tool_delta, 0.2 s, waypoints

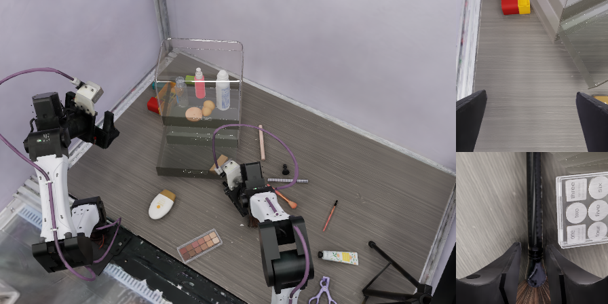R 50 1196 585, -25 84 47, 78 -12 62, 26. L -342 940 701, 44 50 75, 86 1 -52, 89. Camera 1215, 0 84 54, 100 0 0

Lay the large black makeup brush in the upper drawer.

R491502480500499499474 L500500500501500499499
